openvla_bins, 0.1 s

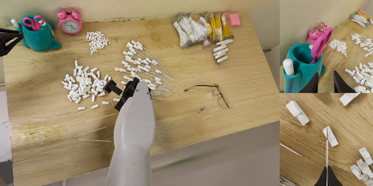R -53 52 773, -23 26 94, 55 -76 34, 2. L -381 -179 619, 61 -46 64, 75 61 -28, 21. Camera 776, 24 -26 -94

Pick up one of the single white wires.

129 129 130 128 128 128 0 128 128 128 128 128 128 62
